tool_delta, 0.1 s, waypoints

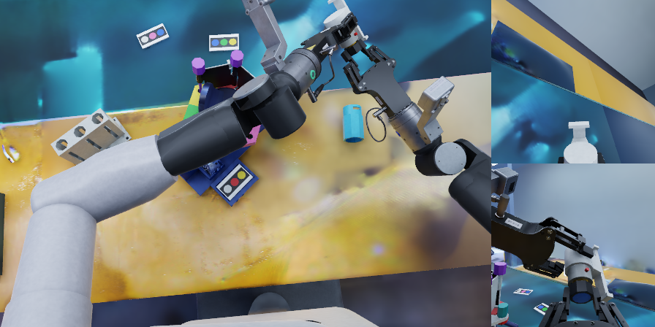R 167 652 379, -61 -21 76, 78 1 63, 28. L 131 616 411, 50 42 76, 70 -71 -6, 42. Camera 854, -6 97 25, 100 6 0

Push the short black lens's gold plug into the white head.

R502500506499504500472 L499502500500500500458
